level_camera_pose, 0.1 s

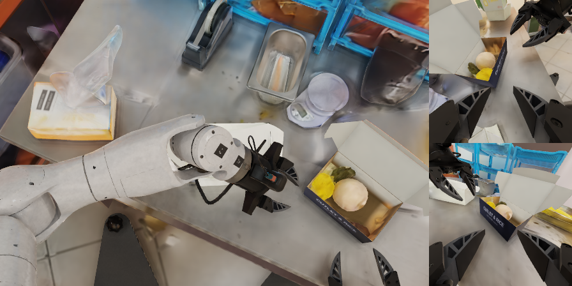R 285 967 96, 1 35 94, 97 -23 7, 65. L 155 956 224, 69 70 -17, -42 20 -89, 55. Camera 1028, 0 94 33, 100 0 0
R571742274501535594597477507065 L539739306569570483458520411055

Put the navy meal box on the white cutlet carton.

R571742274501534594597477507064 L539739305569570482458519411054
